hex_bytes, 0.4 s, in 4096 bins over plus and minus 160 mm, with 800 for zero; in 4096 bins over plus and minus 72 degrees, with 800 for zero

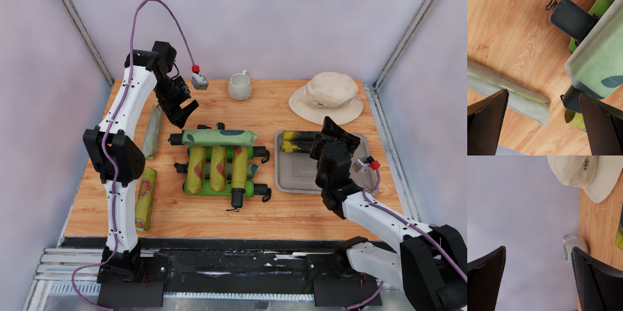R 265 661 475, 36 17 92, -11 98 -14, 69. L -198 690 560, 28 94 18, 49 2 -87, 77. Camera 859, -1 86 51, 100 2 0

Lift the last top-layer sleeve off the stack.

6B47D876382C7BF7E73389F8A3A92A77380EA3E0E4
